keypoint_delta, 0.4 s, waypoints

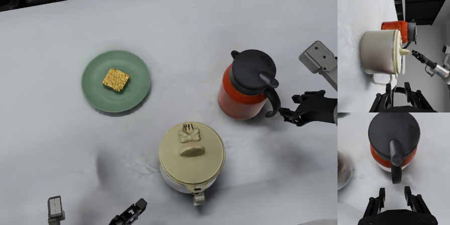R 262 702 293, -37 82 43, 75 0 66, 37. L -58 751 88, 70 17 69, 12 -98 13, 25. Camera 870, 0 93 37, 100 0 0

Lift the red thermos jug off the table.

R476567539495500495500500503 L500500500501495501500504500
